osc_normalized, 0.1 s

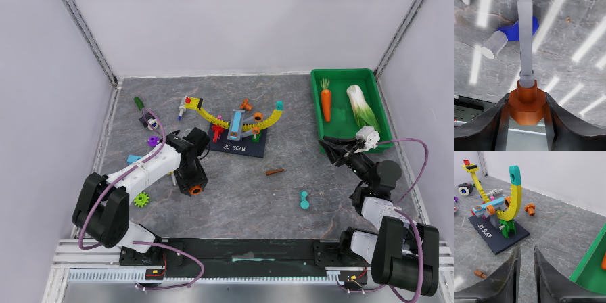R 296 -233 202, 75 64 14, 65 -76 0, 13. L 190 167 73, 7 3 -100, 41 -91 0, 36. Camera -149 24 948, 48 4 -88, 1 -100 -4

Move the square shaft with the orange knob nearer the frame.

[0.000, 0.000, 0.000, 0.000, 0.000, 0.000, 0.68, 0.049, -0.077, -0.020, 0.006, -0.002, 0.041, 0.48]
